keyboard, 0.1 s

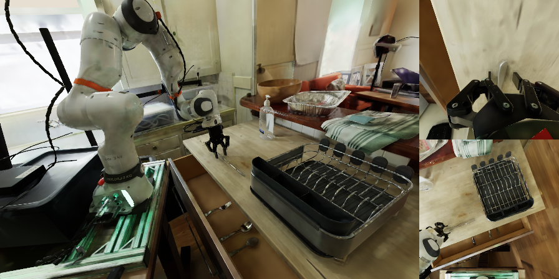R 7 482 788, 12 96 -26, 89 1 45, 50. Camera 497, -5 44 90, 99 11 0

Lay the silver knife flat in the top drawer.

> f2
